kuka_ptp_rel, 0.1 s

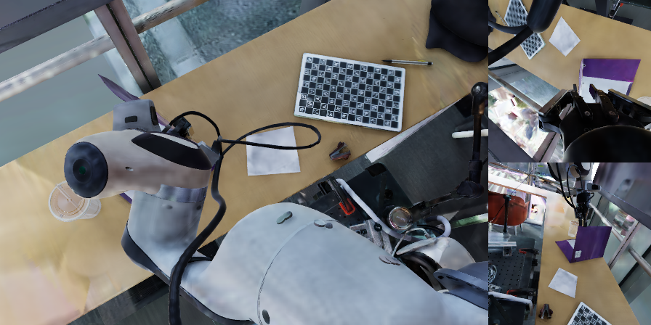R joints 47 12 -22 -120 -28 132 22, 564 188 238, 24 -33 -91, -33 85 -40, 33. Camera 298 184 989, 22 -12 -97, -48 -88 0

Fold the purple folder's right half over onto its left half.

PTP_REL {A1 1.36, A2 2.55, A3 0.68, A4 1.24, A5 -0.37, A6 -0.45, A7 2.64}
GRIP(49.6)
